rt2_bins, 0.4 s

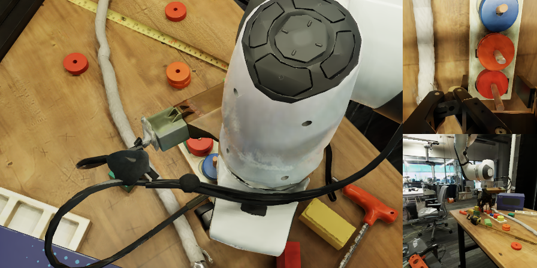R 607 146 20, -1 0 -100, -94 34 1, 56. Camera 777 203 560, -36 -29 -88, -66 75 2

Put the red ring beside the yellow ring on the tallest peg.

0 128 128 132 128 128 128 82
